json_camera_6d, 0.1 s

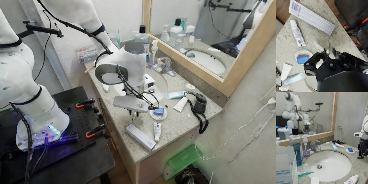R -18 106 671, -2 72 69, -97 -17 16, 34. Camera 572, 2 -71 -70
{"arm": {"position": [-0.018, 0.106, 0.671], "rotation": [-0.233, 0.669, -0.706, -0.972, -0.171, 0.158], "gripper": 0.034}}

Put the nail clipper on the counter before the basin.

{"arm": {"position": [-0.018, 0.111, 0.680], "rotation": [-0.219, 0.680, -0.700, -0.976, -0.164, 0.146], "gripper": 0.034}}
